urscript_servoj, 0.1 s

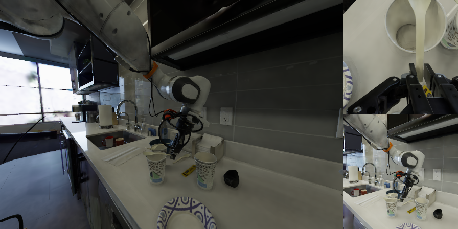R joints -3 15 -9 -110 15 107 31, 531 -55 113, -24 26 -93, 75 66 -1, 18. Camera 186 -359 340, 74 67 -10, 67 -74 0
servoj([-0.0466, 0.2555, -0.1645, -1.9143, 0.2565, 1.8643, 0.5394])
rq_move(203)

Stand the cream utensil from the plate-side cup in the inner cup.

servoj([-0.0407, 0.2349, -0.1634, -1.9440, 0.2541, 1.8928, 0.5417])
rq_move(241)
